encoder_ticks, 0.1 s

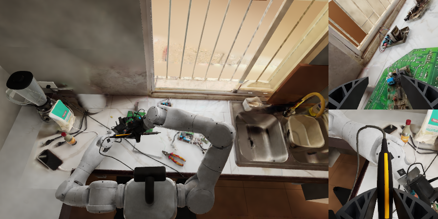R joints 40 -67 -33 -104 99 16 34, 323 141 279, -13 73 -68, 99 17 0, 21. L joints 83 -39 -67 -105 -4 3 -24, 503 138 93, 70 -63 -35, -67 -40 -63, 57. Camera -82 -39 1280, 50 -3 -87, -2 -100 2
2499,1285,1670,864,3179,2227,2437,21,2990,1610,1291,849,2003,2077,1779,57

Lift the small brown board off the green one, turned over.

2499,1285,1670,864,3179,2227,2437,0,2948,1608,1288,881,1930,2124,1695,90
